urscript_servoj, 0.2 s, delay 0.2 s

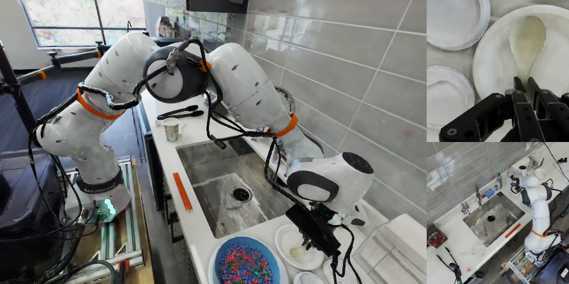R joints -28 44 -6 -92 7 135 -50, 570 -383 33, -1 1 -100, -18 98 1, 11. Camera 129 -602 657, 33 76 -56, 93 -36 5
servoj([-0.4958, 0.7743, -0.1128, -1.5990, 0.1257, 2.3635, -0.8650])
rq_move(224)

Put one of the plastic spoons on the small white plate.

servoj([-0.4939, 0.7811, -0.1175, -1.5966, 0.1276, 2.3791, -0.8741])
rq_move(255)
